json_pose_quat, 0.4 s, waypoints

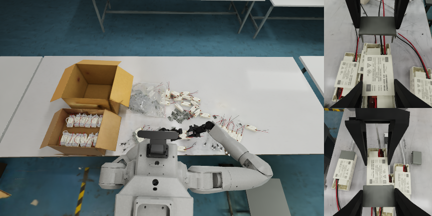R 400 -252 140, -8 71 -70, 99 12 0, 39. L 391 -184 96, 9 -77 -63, -99 -12 0, 39. Camera -90 -16 1428, 50 0 -87, 3 -100 2
{"right": {"position": [0.400, -0.252, 0.140], "rotation": [0.286, -0.613, -0.690, -0.257], "gripper": 0.039}, "left": {"position": [0.391, -0.184, 0.096], "rotation": [0.286, 0.674, -0.600, 0.322], "gripper": 0.039}}

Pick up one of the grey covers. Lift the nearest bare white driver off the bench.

{"right": {"position": [0.400, -0.254, 0.138], "rotation": [0.285, -0.613, -0.692, -0.254], "gripper": 0.000}, "left": {"position": [0.392, -0.185, 0.098], "rotation": [0.290, 0.670, -0.602, 0.322], "gripper": 0.000}}
